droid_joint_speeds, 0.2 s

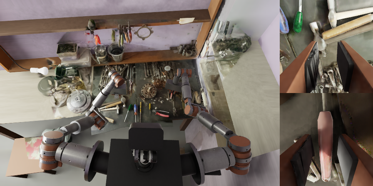R joints -41 96 117 -43 -22 88 15, 620 -246 23, 0 0 -100, -28 -96 0, 28. L joints -128 -99 118 -90 -14 125 133, 496 205 150, 0 -1 -100, 1 100 -1, 21. Camera -149 17 1300, 51 1 -86, 3 -100 0

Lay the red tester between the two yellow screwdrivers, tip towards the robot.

[-0.03, 0.01, -0.02, -0.05, 0.01, 0.02, -0.03, 1.00, 0.00, 0.00, 0.00, 0.00, 0.00, 0.00, 0.00, 0.73]
